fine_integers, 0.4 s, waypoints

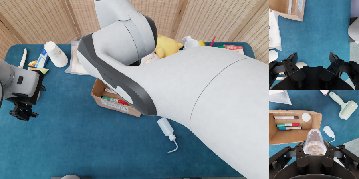R 401 -10 251, -28 -19 -94, -20 -95 25, 48. L 318 316 270, -1 -5 -100, -100 6 0, 85. Camera 147 -11 853, 36 0 -93, 3 -100 1
40142,-1032,25098,28669,-3501,-3724,4842,31839,31585,27019,21245,-22590,499,8495

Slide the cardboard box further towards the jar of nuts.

40225,934,24881,28257,-4047,-4071,830,30888,34104,27357,21416,-22939,25,8471
